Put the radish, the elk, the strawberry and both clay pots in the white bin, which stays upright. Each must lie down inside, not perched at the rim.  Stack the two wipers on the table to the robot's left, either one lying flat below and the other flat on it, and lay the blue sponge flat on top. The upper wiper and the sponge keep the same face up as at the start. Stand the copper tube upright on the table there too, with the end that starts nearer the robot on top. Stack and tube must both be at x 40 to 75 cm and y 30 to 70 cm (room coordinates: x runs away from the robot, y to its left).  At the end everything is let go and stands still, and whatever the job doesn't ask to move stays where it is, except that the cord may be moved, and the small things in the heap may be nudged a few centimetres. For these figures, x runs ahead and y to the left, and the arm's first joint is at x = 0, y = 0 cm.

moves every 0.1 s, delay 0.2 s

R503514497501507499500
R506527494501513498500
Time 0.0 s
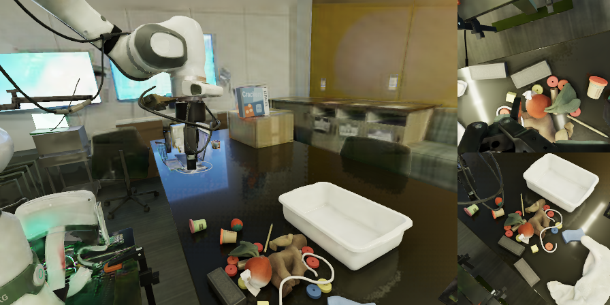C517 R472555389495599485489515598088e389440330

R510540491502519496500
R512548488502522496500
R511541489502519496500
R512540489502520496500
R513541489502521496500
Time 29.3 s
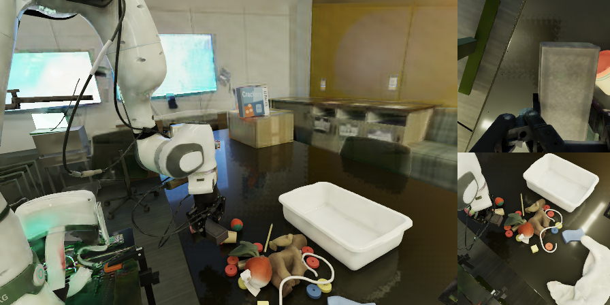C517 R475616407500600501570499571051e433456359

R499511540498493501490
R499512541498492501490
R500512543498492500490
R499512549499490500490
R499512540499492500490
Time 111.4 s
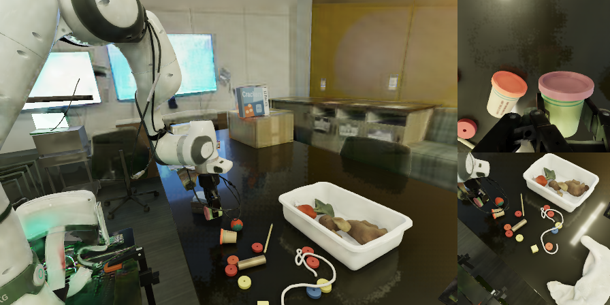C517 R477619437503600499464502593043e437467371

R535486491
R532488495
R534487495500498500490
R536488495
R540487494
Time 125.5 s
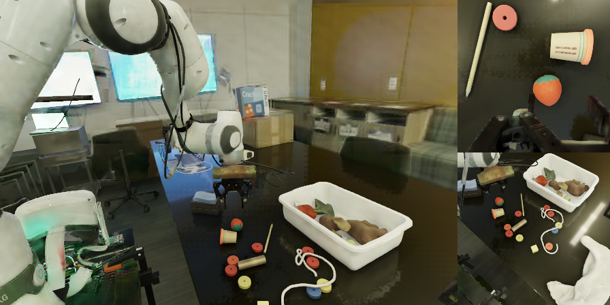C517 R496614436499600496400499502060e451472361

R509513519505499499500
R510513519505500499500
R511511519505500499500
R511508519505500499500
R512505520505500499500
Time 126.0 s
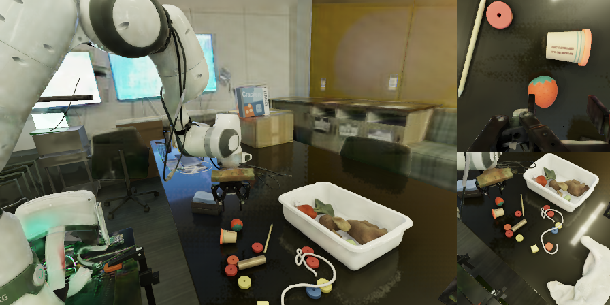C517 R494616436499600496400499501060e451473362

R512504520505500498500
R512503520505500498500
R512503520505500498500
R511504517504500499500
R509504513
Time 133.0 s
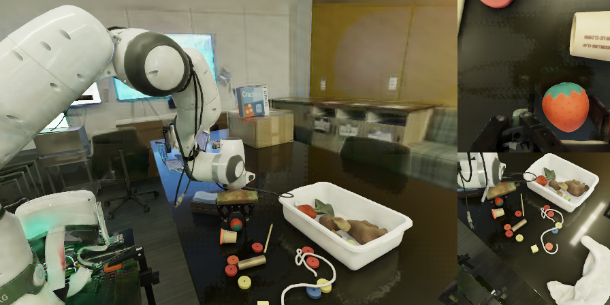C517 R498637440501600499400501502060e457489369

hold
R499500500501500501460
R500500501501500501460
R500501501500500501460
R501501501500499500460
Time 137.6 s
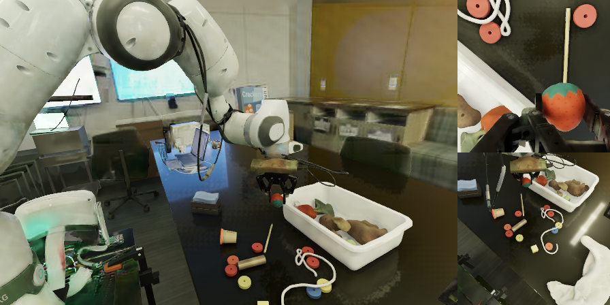C517 R536605428504600501408503539046e459479356

R530486489500513502490
R533487489501514502490
R539486488501515501490
R531489490501512501490
R533494490501513502490
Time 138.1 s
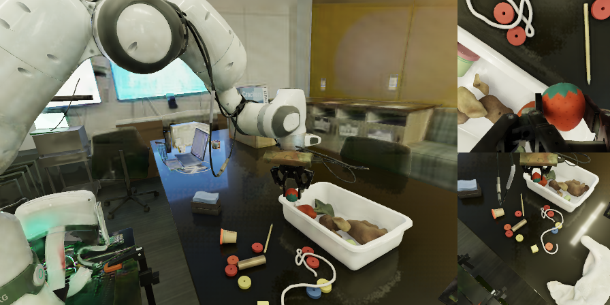C517 R548598423504600501414503551046e460481355

R536499489501514502490
R543502487501515502490
R534503491501512501490
R530516493501513501490
R527527494501514501490
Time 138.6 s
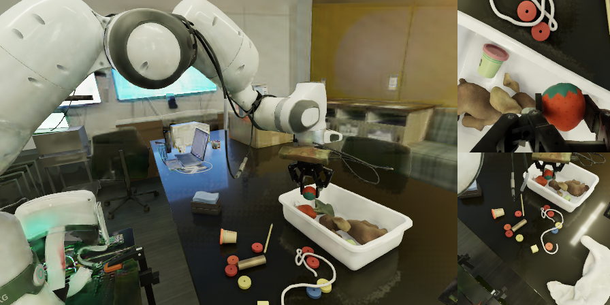C517 R561595418505600501421503562046e464487355

R528535493501515502490
R523543495501516501490
R518547498501517501490
R513548501501516500490
R510546504502516500490
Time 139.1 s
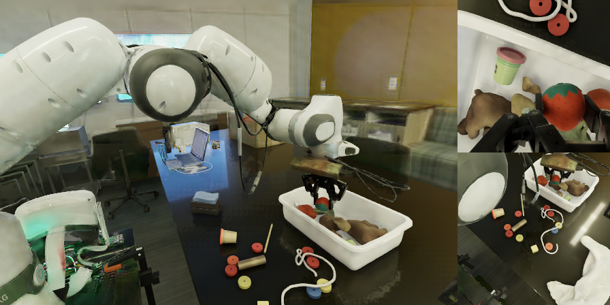C517 R570606414504600502431502572046e469500356

R509541504502515499490
R508535504502513498490
R508523503501510498490
R507518503501507498490
R507514502501506498490
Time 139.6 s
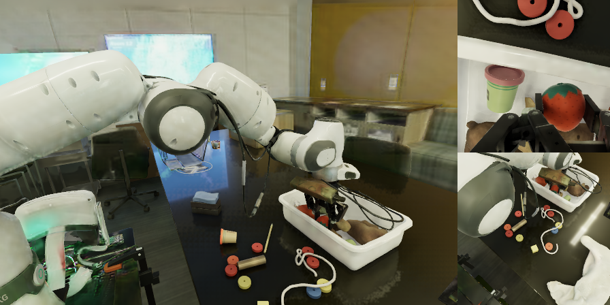C517 R571622414503600502441500581046e470513358

R507513502501505499490
R506513501501505499490
R506512501501504499490
R505511501501504499490
R505510501501504499490
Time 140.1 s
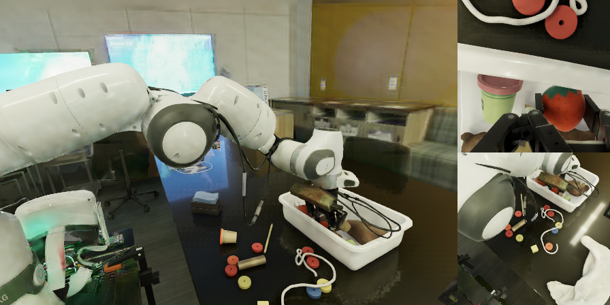C517 R571628415504600502444501583046e470519359

R505510501501504499490
R505508501500503499490
R505506500500503499490
R504503500500503499490
R503501500500503499490
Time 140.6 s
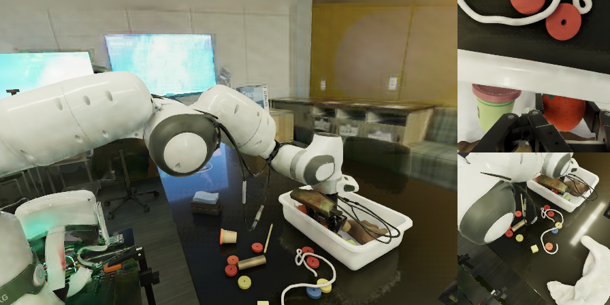C517 R571632415504600502445500583046e470523359

R503500499500503499490
R503499499500503499490
R503500499501503499490
R502500500
hold
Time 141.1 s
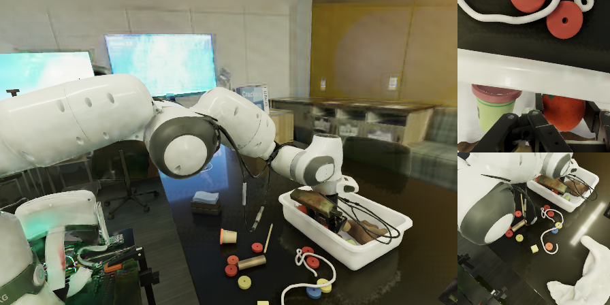C517 R572632415505600502446501584046e470524360

hold
hold
R499501500500500501516
R499500499500500501516
R499500499500500501516
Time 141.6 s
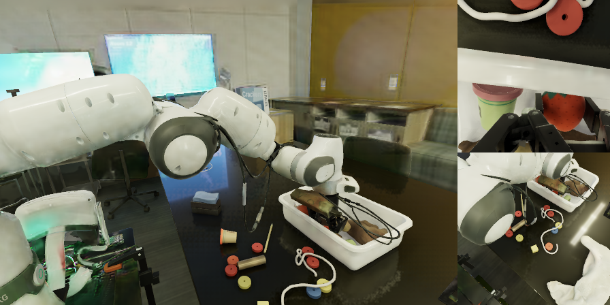C517 R573632415505600503447501585046e470524359

R499499499500500500510
hold
hold
hold
hold
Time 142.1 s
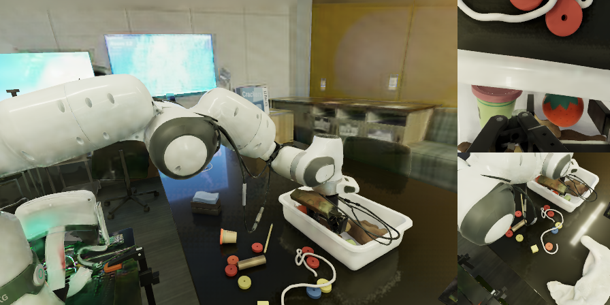C517 R573632415505600503447500585062e470523359

R499486499
R499472499
R497452499
R494435498
R481426498499503502500
R468423497499506504500
R453438496498508505500
R443452495498509506500
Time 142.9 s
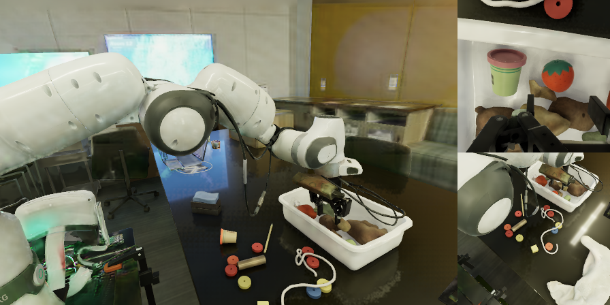C517 R575618416509600504448501585062e470514359

R437465495498510506500
R449478496499507504500
R449487497499507503500
R447492499500508502500
R443495500500509502500
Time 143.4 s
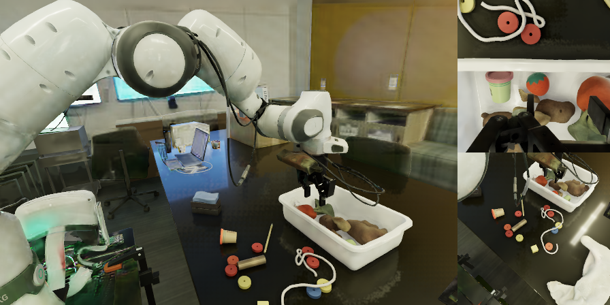C517 R563601417505600502458500591062e465490357

R454494500500506501500
R453495500499506501500
R452497500499508501500
R447499501500509501500
R458498501500507500500
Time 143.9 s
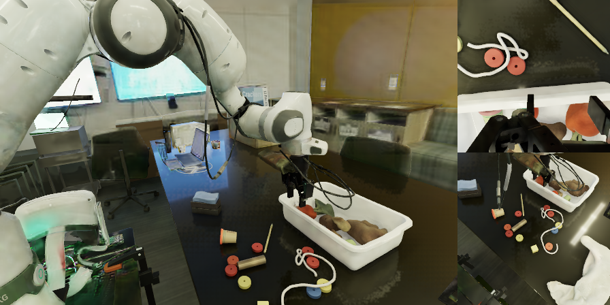C517 R547601418503600502468499595062e458479357

R457498500499507500500
R455498500499507500500
R450500501499509500500
R460498501500506500500
R459498501500507500500
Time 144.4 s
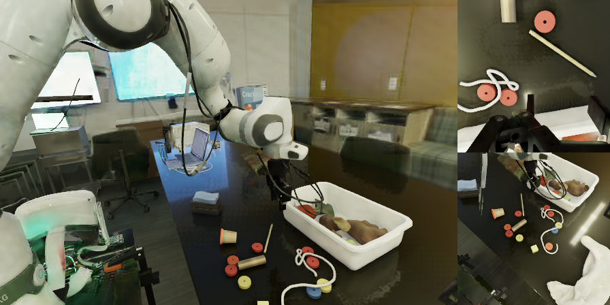C517 R533603419501600501477499597062e453473357

R458498501500507500500
R452500502500509500500
R462498502500506499500
R460499503500507499500
R459501502499507500500
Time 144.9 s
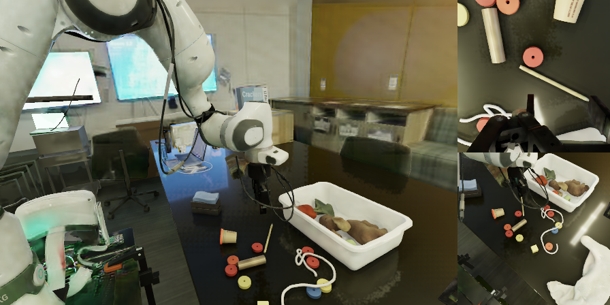C517 R517606420500600501489499599062e447467358

R454503503499508500500
R452506504500509500500
R455506504500508500500
R461505503500507500500
R474501502500505499500
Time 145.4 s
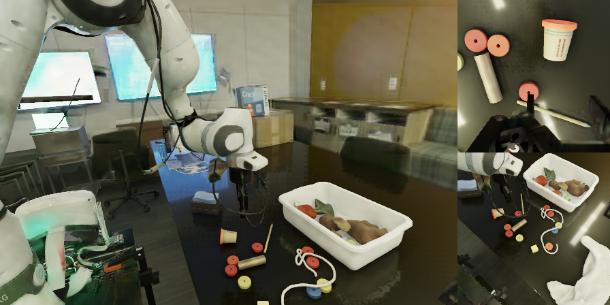C517 R502610421499600500500500600062e443464361

R481502502
R485503502
R486504502
R487504503
R490503503
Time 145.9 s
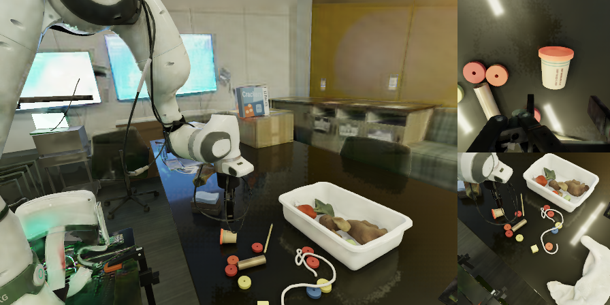C517 R493613421499600500506500600062e440463362

R493504504
R495506504
R497508504
R498509505
R499508505
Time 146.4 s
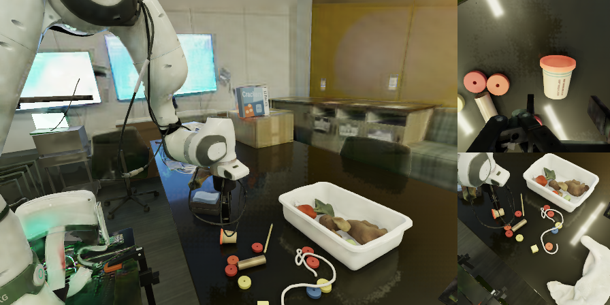C517 R490615421499600500507500600062e439463363

R499506506
R500504506
R500503506
R500502507
R500502507
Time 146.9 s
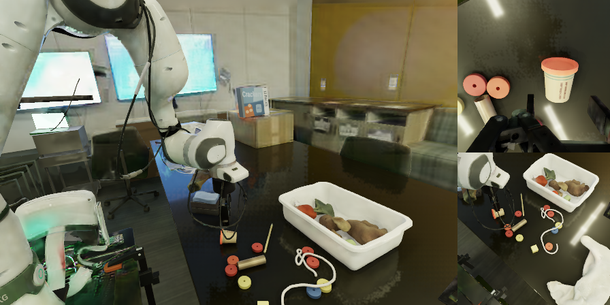C517 R489617420499600500507500600062e440464364

R500502506
R501502504
R503502502
R504501501
R503500501
hold
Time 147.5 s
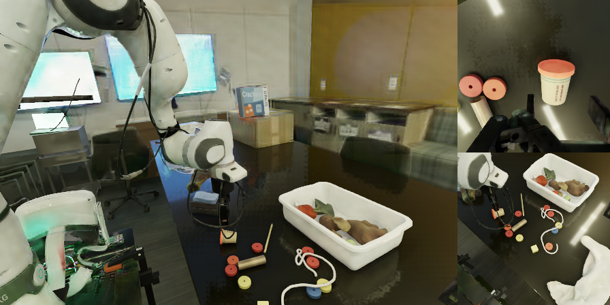C517 R488617422500600500505500600062e439464365

hold
hold
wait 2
R499512500
R500523501
R500532501
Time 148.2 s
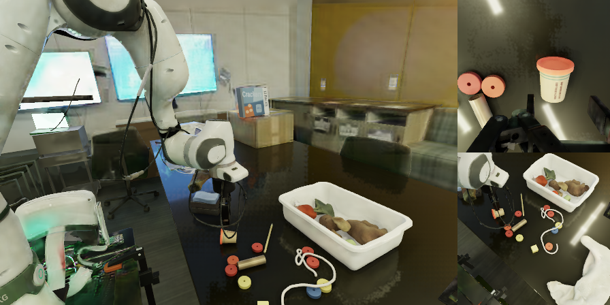C517 R489618422500600500505500600062e440465365

R501536502
R502533503
R503523503
R504517503
R504513503
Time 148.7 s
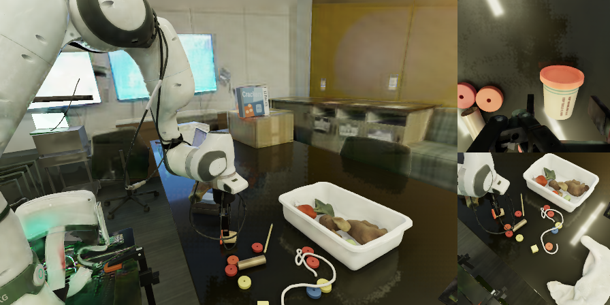C517 R488628421499600499505501600062e444471369

R503512503
R502512502
R502510502
R502510501
R502510501
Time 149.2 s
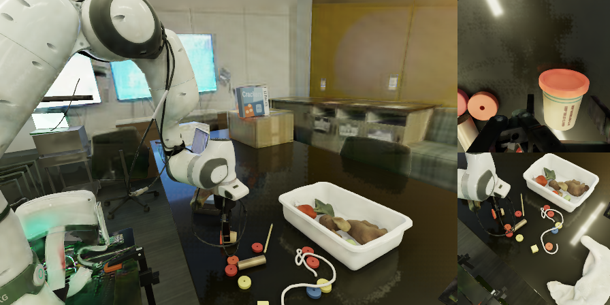C517 R489633422499600499505501600062e446475371

R502509501
R502507501
R502504502
R502502501
R502500501
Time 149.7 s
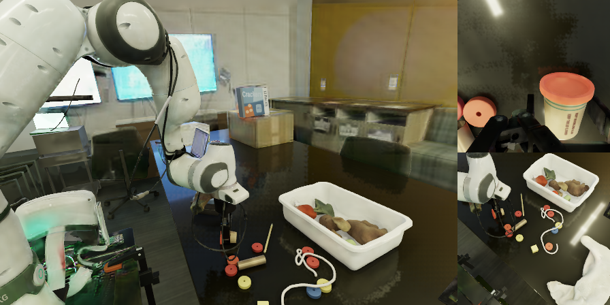C517 R489636422499600499505501600062e447477372

R502500501
hold
hold
hold
hold
R500500500500500500460
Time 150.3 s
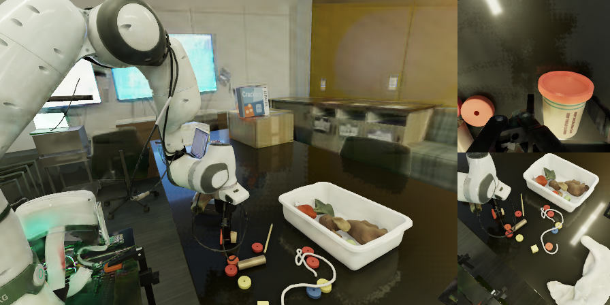C517 R489636422500600500505500600062e447478372

R500500500500500500460
R500499500500500500460
R500499500500500500460
R500500499500500500460
R500500500500500500460
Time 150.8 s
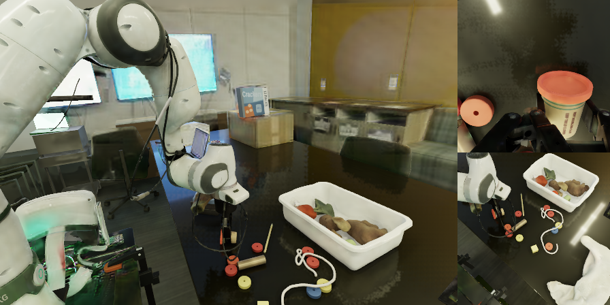C517 R489636422500600500505500600043e447478373

R502486500500500500460
R504473500
R518456501499496500490
R530442500499492499490
R544437498498488499490
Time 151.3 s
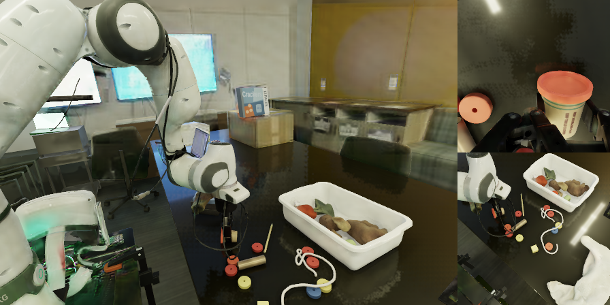C517 R490636423500600500505500600043e447477372

R553438497497485499490
R551449497497485500490
R546460498497486501490
R540468500498487501490
R525478501498490502490
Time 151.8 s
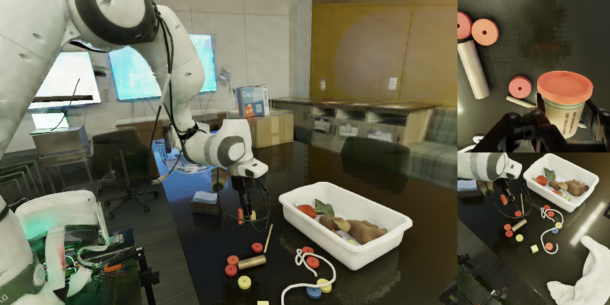C517 R507618424506600499495501600043e445470366

R526480502498490502490
R529481503498489502490
R536479504498488501490
R529484503499490502490
R531484503499490502490
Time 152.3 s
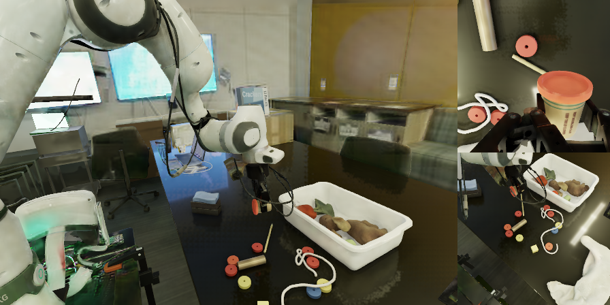C517 R521608424508600497484504599043e447470364

R533484504498489502490
R539481505498488502490
R530485505499490502490
R532485505499490502490
R535485505499490502490
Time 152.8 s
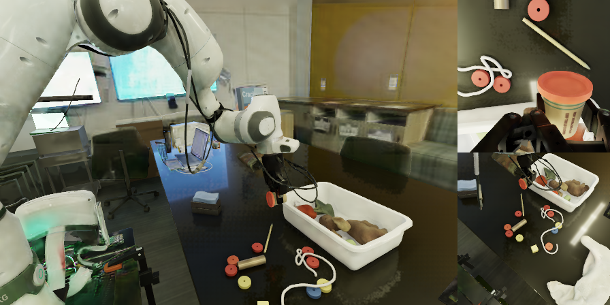C517 R535601425511599496474506596043e451474363

R540482505498489502490
R532486505499491502490
R535492506499490502490
R538497506499489502490
R544500507498488502490
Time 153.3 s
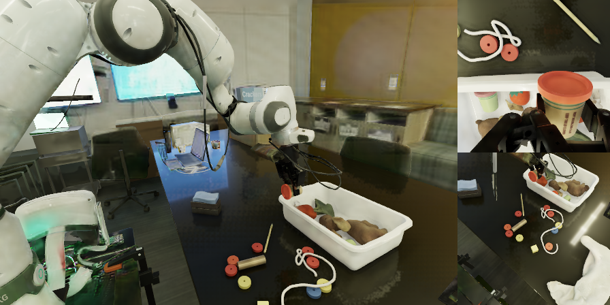C517 R548596426513599495466509594043e455479363

R534501506499490502490
R531513506499490502490
R528524506499489502490
R529533506499488502490
R524540505499488502490
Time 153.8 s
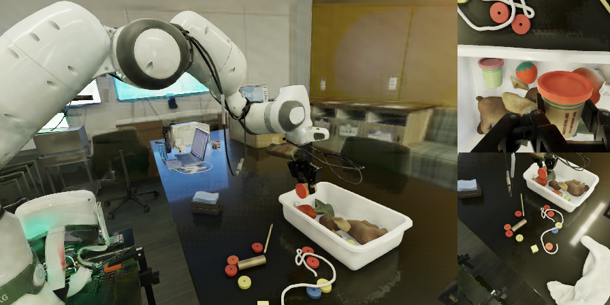C517 R561597427515599494457512589043e460490365

R519545504499488502490
R514546503499488501490
R510543504499489501490
R508538505500489500490
R507531506501490500490
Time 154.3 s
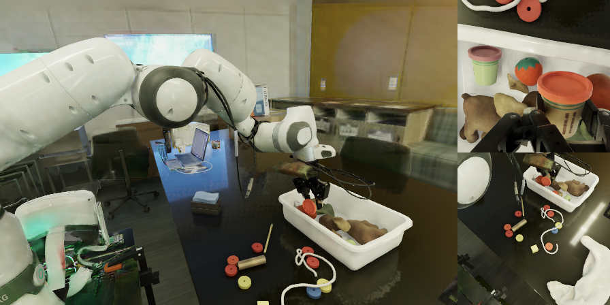C517 R567614427516598492447515583043e465506367

R506519507501492500490
R505514506501494500490
R505511506502495500490
R504510506502496501490
R504510505502496501490
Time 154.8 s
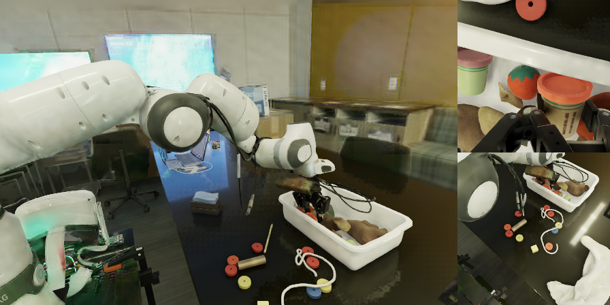C517 R568625427517598491442517579043e466517368

R503509505502496501490
R503508504502497501490
R503507505502497501490
R503506505502497501490
R503504505502497501490
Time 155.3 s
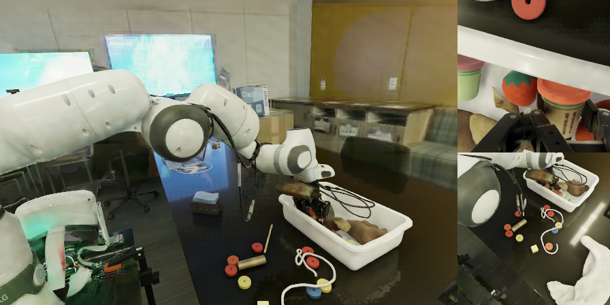C517 R568630427517598491441517579043e466521368

R502502504501497501490
R502499504501497501490
R502497503501497501490
R501496502501497501490
R501496502501497501490
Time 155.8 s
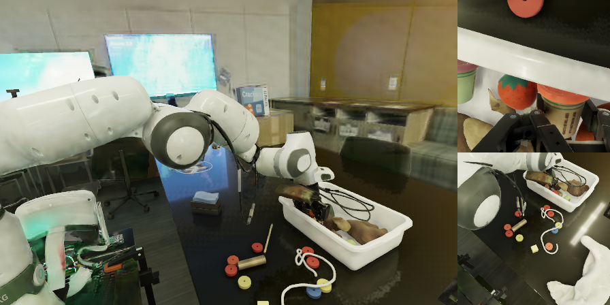C517 R568633428517598492441517579043e465525369

R500497501501497502490
hold
hold
R498501499
R498501499
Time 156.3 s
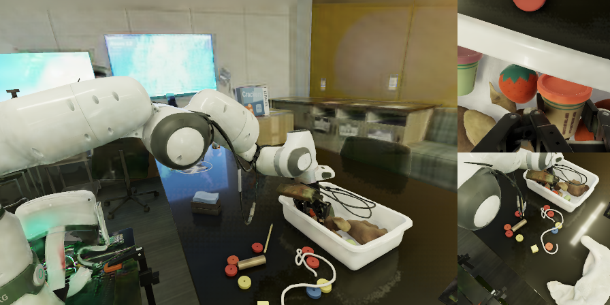C517 R569631429518598493438517577043e465525369

R498501500
hold
hold
R499500501500501500517
R500500500500501500517
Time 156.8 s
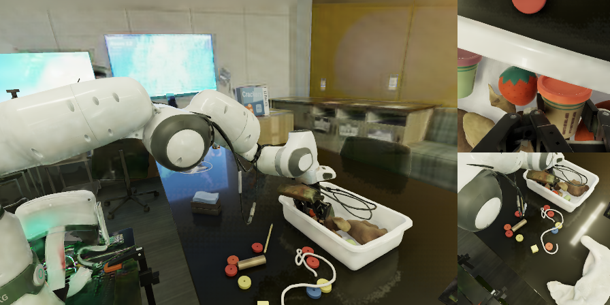C517 R569632428516598493438515577043e466525368

R500500500500500499517
R500500500500500499511
hold
hold
hold
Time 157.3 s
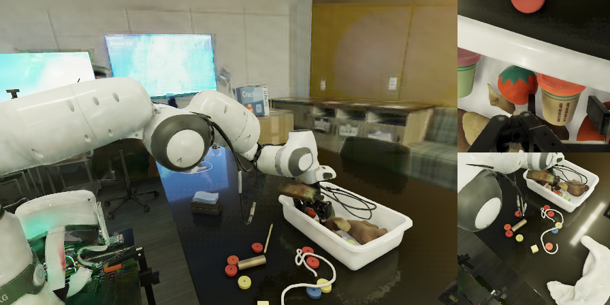C517 R569631429516599494438515577060e466525368

R500487500
R500473500
R499452499501502499500
R498435498502504498500
R494423495503507498500
R489419492504509498500
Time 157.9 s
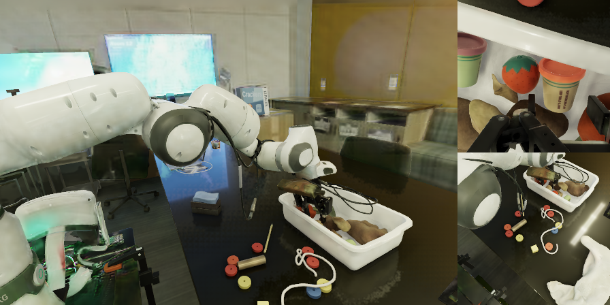C517 R570628429517598494438515577060e466523368

R470431482504509498500
R452444473504509498500
R440472466504509499500
R429498458502508502500
R434519458499506504500
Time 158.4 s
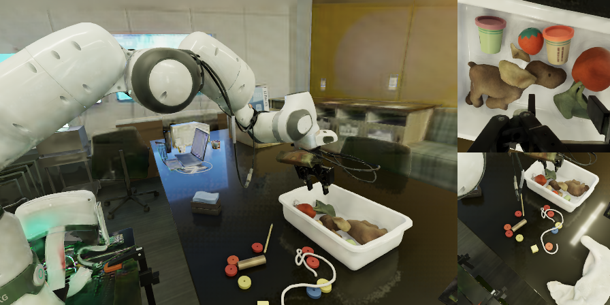C517 R571600431524597500445514582060e464498365

R437526459499505503500
R459513471500504500500
R462505473501504498500
R461502473502505497500
R457504471502506496500
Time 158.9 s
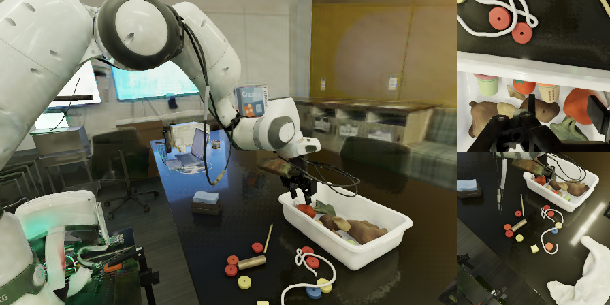C517 R553603422522598501450510586060e457480360

R464502476501505497500
R462502476501505497500
R461503477502505497500
R457505474502505496500
R466502479502504497500
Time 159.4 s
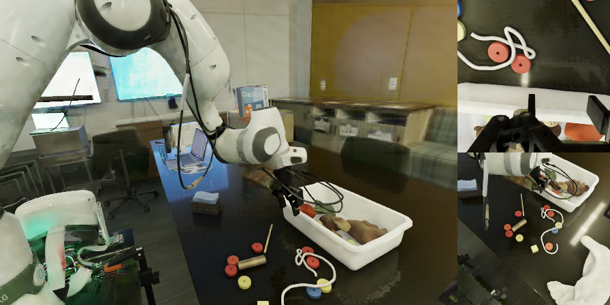C517 R543607415523597503455509589060e453474359

R464502478502504497500
R463502478503505497500
R459504476503506497500
R466501481502505498500
R464502481503504498500
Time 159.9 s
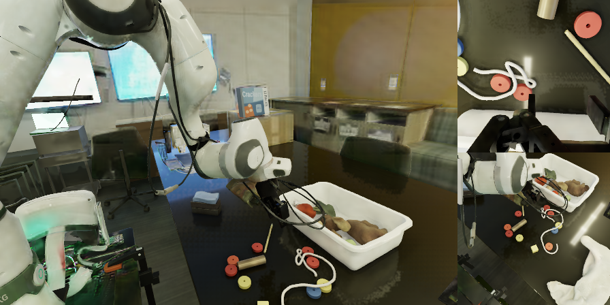C517 R530613408527596504460507591060e449469360

R464502481503504497500
R460505478504505497500
R457507478504505497500
R458506480504505498500
R463506483504505498500
